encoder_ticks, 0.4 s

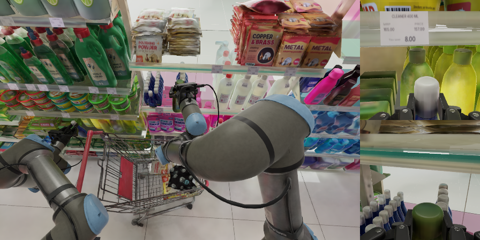R joints -53 -126 -111 45 69 5, 722 -56 -74, 95 24 -18, 24 -97 -1, 35. L joints -36 -183 -66 49 34 17, 716 692 -485, 98 -8 -17, -8 -100 0, 30. Camera 73 -89 511, 59 3 -81, 5 -100 0
1443,612,786,2558,2832,2103,35,1639,-39,1292,2608,2433,2243,30

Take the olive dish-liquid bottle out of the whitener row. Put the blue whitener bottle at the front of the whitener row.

1477,685,629,2632,2750,2121,0,1713,61,1087,2667,2366,2297,0
